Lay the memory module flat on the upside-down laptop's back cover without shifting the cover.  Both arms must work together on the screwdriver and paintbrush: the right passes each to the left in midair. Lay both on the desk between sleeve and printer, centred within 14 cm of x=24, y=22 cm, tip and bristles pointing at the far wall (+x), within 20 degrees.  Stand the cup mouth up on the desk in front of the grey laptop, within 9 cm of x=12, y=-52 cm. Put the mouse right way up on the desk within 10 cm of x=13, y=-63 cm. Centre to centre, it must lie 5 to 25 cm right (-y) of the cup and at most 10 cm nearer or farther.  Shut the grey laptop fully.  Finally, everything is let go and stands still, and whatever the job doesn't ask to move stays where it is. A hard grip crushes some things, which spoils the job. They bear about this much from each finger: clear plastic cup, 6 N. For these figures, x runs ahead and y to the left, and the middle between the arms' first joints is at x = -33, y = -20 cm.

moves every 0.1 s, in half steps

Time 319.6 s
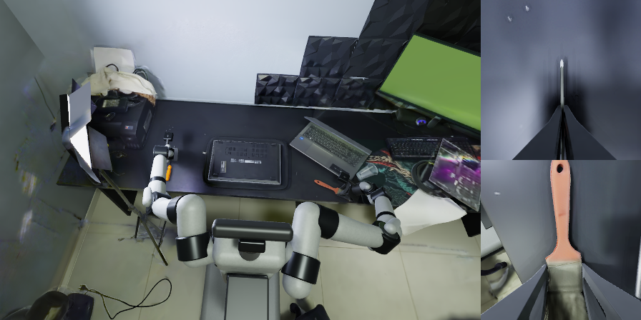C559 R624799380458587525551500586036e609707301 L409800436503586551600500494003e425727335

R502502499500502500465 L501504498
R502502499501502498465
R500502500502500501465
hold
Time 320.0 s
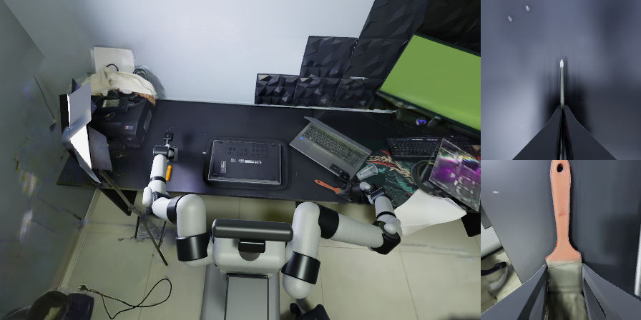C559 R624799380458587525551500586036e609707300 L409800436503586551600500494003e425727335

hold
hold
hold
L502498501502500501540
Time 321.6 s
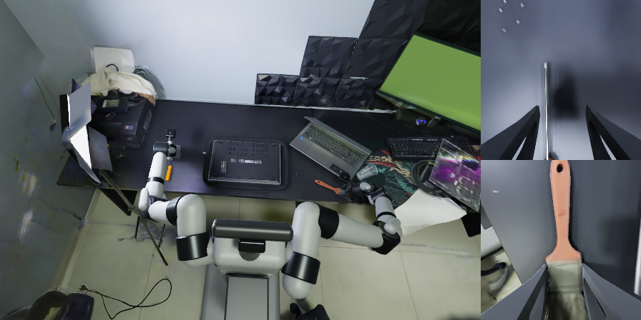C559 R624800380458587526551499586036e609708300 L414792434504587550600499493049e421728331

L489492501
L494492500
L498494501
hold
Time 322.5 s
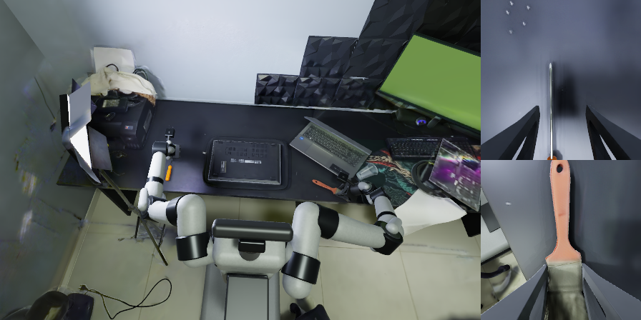C559 R620797379455586524550502586036e610704300 L413791434503586550600500494049e421727331

R457418527500490494490
R443426540503488497490
R446448534501490496490
R447468524499492498490
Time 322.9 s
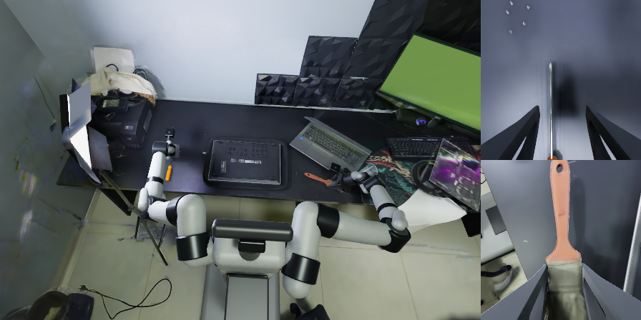C559 R608786385454586521544502590036e611697300 L413791434503586550600500494049e421727331

R467480513499494498490
R466478517499492498490
R452476522499490498490
R428472527500486500490
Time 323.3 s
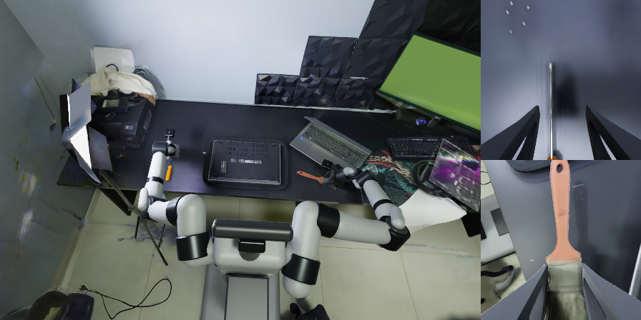C559 R599783389453587517539503592036e610697301 L413791434503586550600500494049e421727331

R455480520500490500490
R462482516498490499490
R453480520497488497490
R434474527499484498490
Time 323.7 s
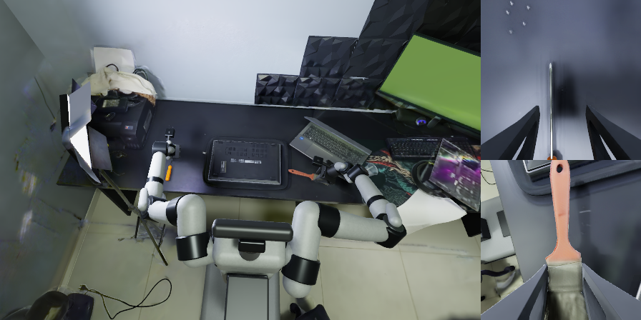C559 R588781392451587512532504595036e609699304 L413791434503586550600500494049e421727331

R452476522500488500490
R459480519500486500490
R453482518496482499490
R434476527498480499490
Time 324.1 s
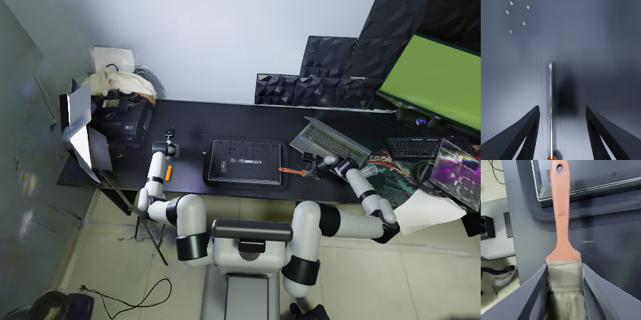C559 R577778396449586505520506598036e607702308 L413791434503586550600500494049e421727331

R459480519500488500490
R463480519498484499490
R453480518494478498490
R440474526498476499490
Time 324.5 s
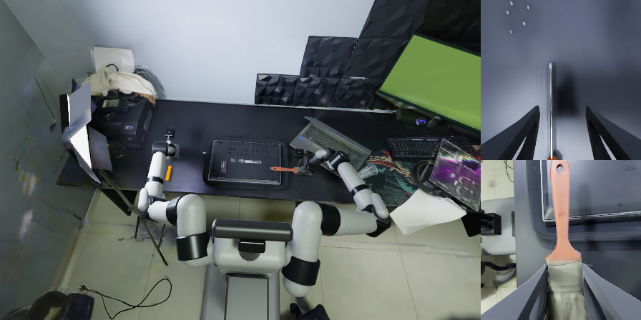C559 R567776399448585496508509599036e604705314 L413791434503586550600500494049e421727331

R438474526499476502490
R454478522500478500490
R460482517498482499490
R465482515498484499490
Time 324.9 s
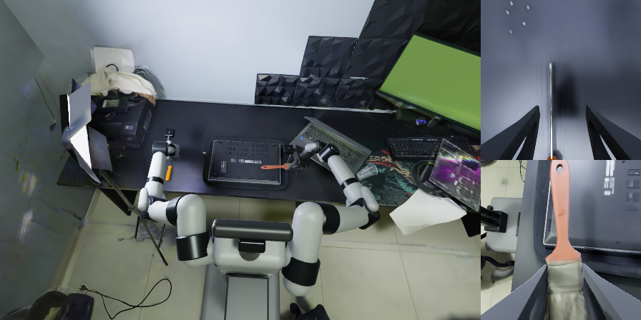C559 R557773402447584488494511599036e599708321 L413791434503586550600500494049e421727331

R475484516501486498490
R482486511501488498490
R485488508501490498490
R492490506501494498490e494478515
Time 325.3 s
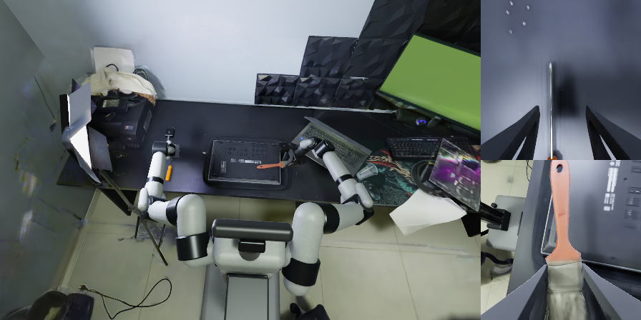C559 R552773404448584483487512598036e596709324 L413791434503586550600500494049e421727331

R496490507e494474515
R499484512502498499490
R494482515504496499490
R493486510502494499490
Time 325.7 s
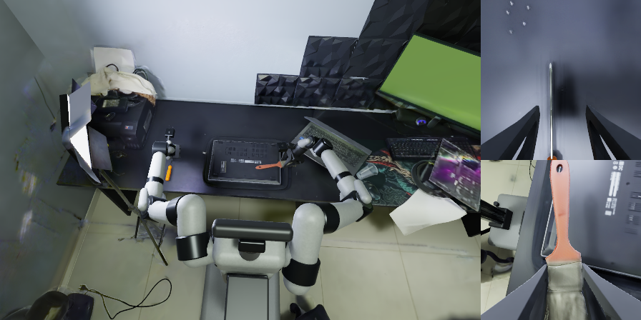C559 R550772404449584481484512598036e595706326 L413791434503586550600500494049e421727331

R495488509
R498488508501496498490e492478512
R503490505e495478509
R504488507
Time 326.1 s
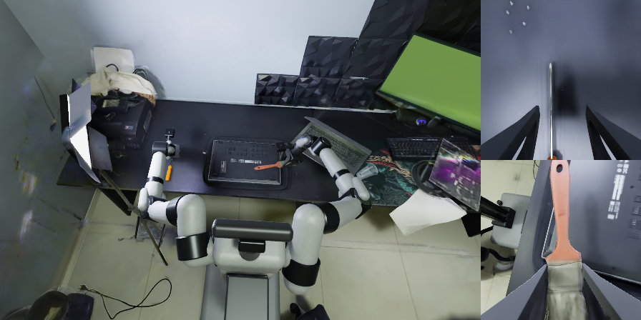C559 R549772404450584479482514597036e594705328 L413791434503586550600500494049e421727331

R504488507
R504488507
R504488507
R504488507
R505492506
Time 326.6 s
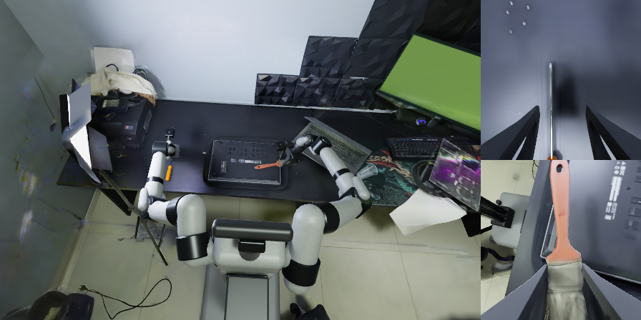C559 R549771405450584480482513597036e594705328 L413791434503586550600500494049e421727331

R503496503
hold
hold
L526492510502508501500e503498503
L598468528507530496500e505492510
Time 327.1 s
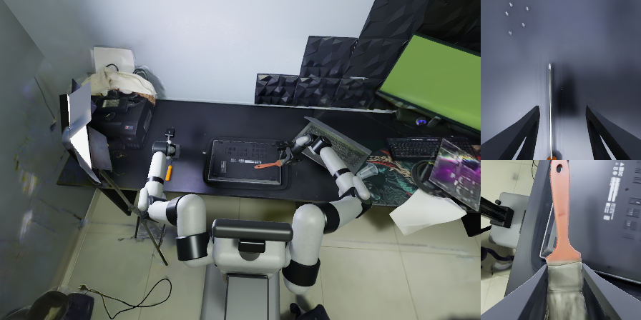C559 R549771405450584480482512598036e594704328 L416790435505586551600500490049e421727332

L698436543512560489500e511484520
L783406530515586484500e516474530
L827392486516600482500e518468532
L702430477510562488500e511480520
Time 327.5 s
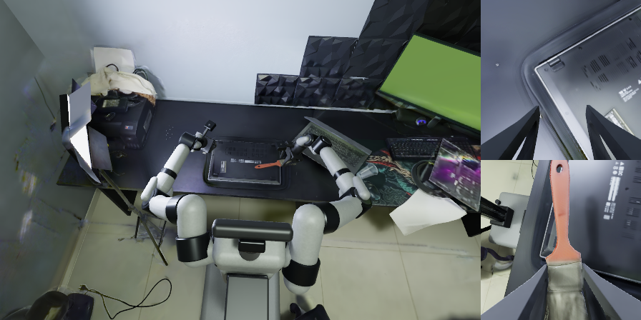C559 R549771405450584480482512598036e594704328 L470774436542580543577493437049e423722336

L691438439505564489500e513480518
L714442381500584492500e511472518
L677452399499564489500e512482516
L638448405500554492500e514484517
